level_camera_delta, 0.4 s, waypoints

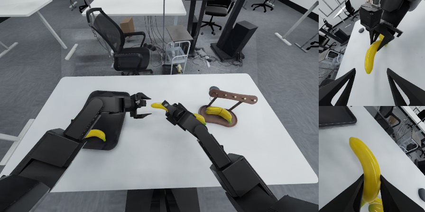R 58 506 275, -34 64 69, 64 -38 67, 33. L -54 453 264, 79 54 29, 5 41 -91, 74. Base. Camera 626, 0 86 51, 100 0 0

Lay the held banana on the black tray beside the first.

R500502502501495498467 L506502502502501500501 B500500500
